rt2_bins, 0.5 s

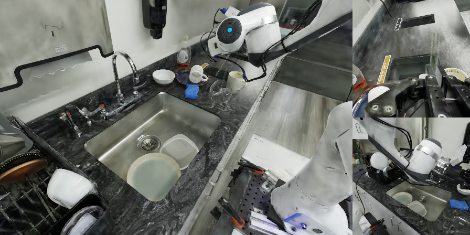R 467 -384 281, 20 -90 -40, -96 -10 -25, 9. Camera 214 455 542, 41 -64 -66, -81 -59 7

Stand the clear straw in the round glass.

0 122 123 97 102 165 140 254
